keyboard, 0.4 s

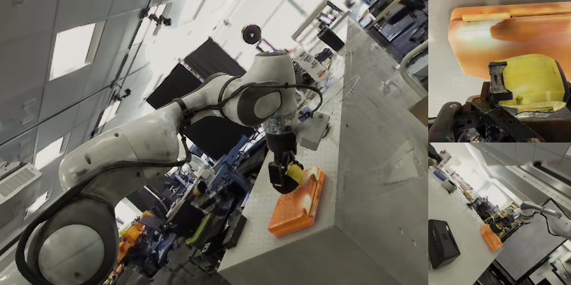R -9 270 708, -53 76 38, -66 -8 -75, 81. Camera 345, -9 7 99, 66 75 0

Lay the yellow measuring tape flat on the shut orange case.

> a1 f10 x40
